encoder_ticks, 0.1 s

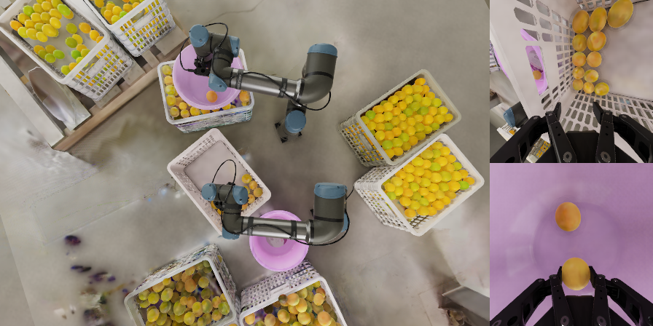R joints -122 -91 -86 -93 89 -92, 349 -686 354, 0 0 -100, 87 -50 0, 55. L joints -116 -116 -70 -114 93 -49, 428 -36 239, -40 25 -88, 29 -88 -38, 68. Camera 403 -102 1473, -4 -7 -100, -93 37 1
658,1008,1069,985,3057,999,55,733,725,1255,752,3101,1492,68

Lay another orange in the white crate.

658,1008,1069,985,3057,999,15,770,773,1271,707,3098,1495,67
